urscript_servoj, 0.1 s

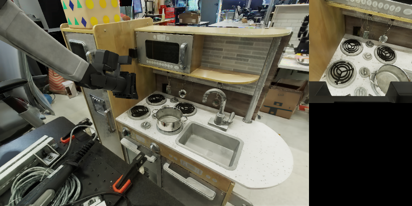R joints 12 127 76 20 1 -7, 553 107 254, 84 16 -53, 25 -96 11, 33. Camera 194 -328 580, 63 55 -54, 64 -77 -4
servoj([0.2064, 2.2186, 1.3240, 0.3412, 0.0187, -0.1259])
rq_move(141)

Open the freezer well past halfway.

servoj([0.2706, 2.0911, 1.2433, 0.3471, 0.0663, -0.0625])
rq_move(110)
